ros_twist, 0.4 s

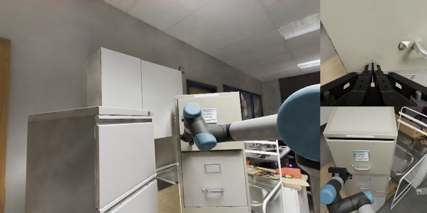R 596 -206 492, 52 -63 -58, -77 -64 0, 1. Camera 59 515 616, 73 -68 10, -68 -74 -5

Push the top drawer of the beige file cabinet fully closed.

twist: {linear: {x: 0.014, y: -0.013, z: 0.000}, angular: {x: 0.00, y: 0.00, z: 0.00}}
gripper: {position: 0.000}
